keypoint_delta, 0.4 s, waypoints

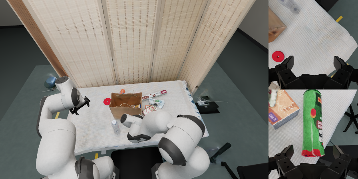R 96 1064 366, 55 83 1, 59 -38 -71, 85. L -395 792 435, 0 100 0, -68 0 -73, 85. Camera 1165, -1 79 62, 100 1 0

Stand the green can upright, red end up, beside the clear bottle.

R504512495520481529522482530 L500500500503500503497500497
